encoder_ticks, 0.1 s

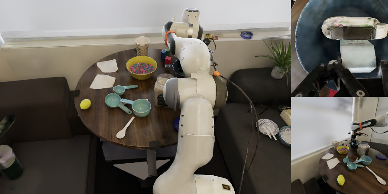R joints -6 44 -4 -57 2 101 -64, 747 -111 52, 0 0 -100, -82 57 1, 52. Camera -306 171 897, 70 -4 -71, -6 -100 0
1978,2545,2006,1394,2074,3193,1324,52

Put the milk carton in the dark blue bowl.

1976,2558,2005,1412,2075,3190,1336,13
